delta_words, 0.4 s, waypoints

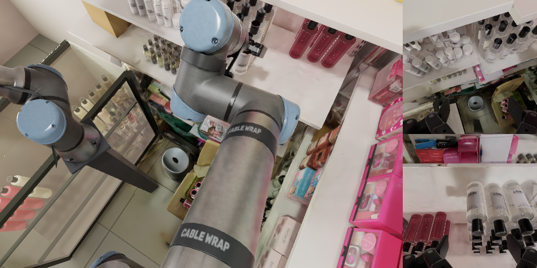R 111 447 445, 34 72 60, -87 0 50, 88. L -211 343 537, 35 89 29, 65 -1 -76, 88. Camera 645, 0 93 37, 100 0 0

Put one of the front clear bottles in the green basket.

R right 6 down 7 away 15 close 40
